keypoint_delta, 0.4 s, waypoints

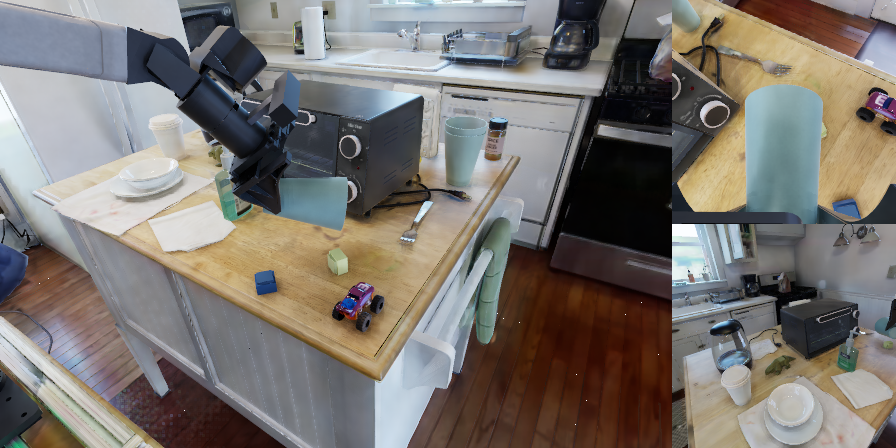R -112 285 535, 59 78 19, 1 23 -97, 59. Camera 423, -3 54 84, 100 5 0

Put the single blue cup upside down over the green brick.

R562423486476514496416534560
